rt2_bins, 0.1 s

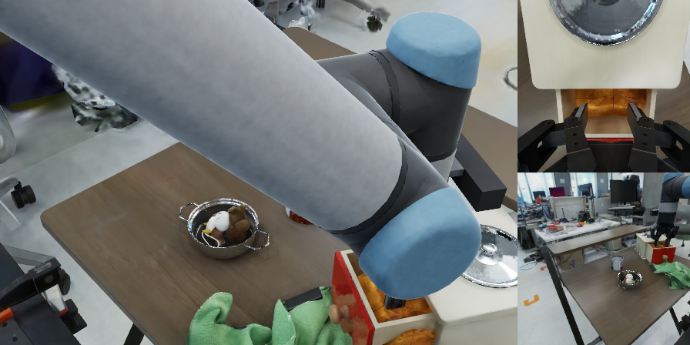R 635 -111 107, -1 0 -100, -46 -89 0, 46. Camera 234 -366 634, 50 59 -64, 77 -64 0

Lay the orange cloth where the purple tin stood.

0 129 130 128 128 128 128 118
